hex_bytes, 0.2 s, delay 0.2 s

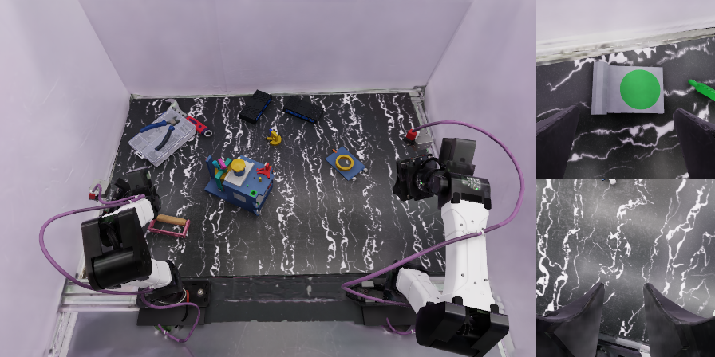R 342 756 408, -18 77 62, 96 1 26, 37. L -467 913 404, -86 50 13, 16 0 99, 86. Camera 962, -1 87 50, 100 1 0

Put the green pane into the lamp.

80080080080080080090C7CB7FB8457F28107EF00F
